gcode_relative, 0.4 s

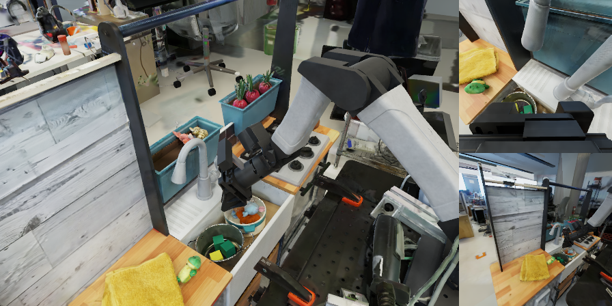R 492 -26 147, 59 48 -65, 61 -79 -3, 26. Camera 132 436 777, 47 -63 -61, -80 -60 0

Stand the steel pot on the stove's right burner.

G91 G1 X0.2 Y3.9 Z-18.2 A0.3 B0.3 C0.9 S25.5
